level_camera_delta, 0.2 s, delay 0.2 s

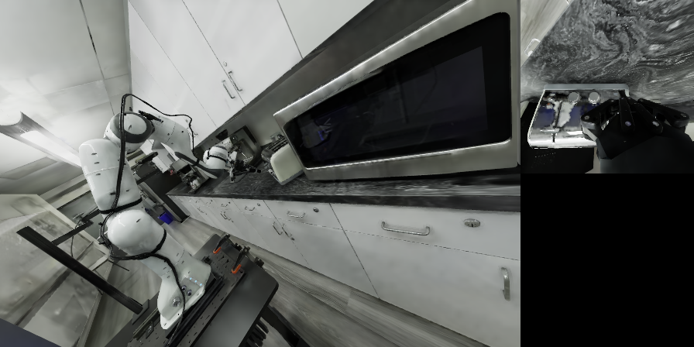R -195 302 946, 62 77 14, -23 1 97, 0. Camera 380, -19 31 93, 85 53 0

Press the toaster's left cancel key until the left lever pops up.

R519525504501501500500
